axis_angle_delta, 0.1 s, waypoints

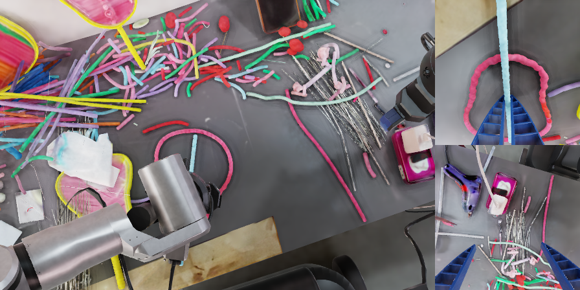R 295 -337 178, -10 -3 -99, -28 96 -1, 101. L 291 69 13, 10 -4 -99, 41 91 1, 7. Camera 211 37 1002, 15 -5 -99, -32 -95 0

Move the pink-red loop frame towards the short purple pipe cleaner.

right position: -0.1 0.0 -0.1; rotation: -0.57 -0.39 -0.72 0.1; gripper: 10.2
left position: -0.2 0.0 0.6; rotation: -0.09 0.13 -0.99 0.3; gripper: 2.0
